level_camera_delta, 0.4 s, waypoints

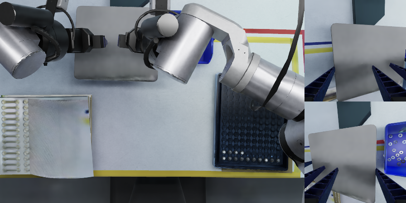R -40 724 164, -31 91 27, 94 34 -6, 91. L -182 725 169, 27 93 25, 96 -27 -4, 91. Camera 848, -2 100 2, 100 2 0

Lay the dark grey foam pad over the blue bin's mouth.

R553499506500500503499 L564497507500502502499
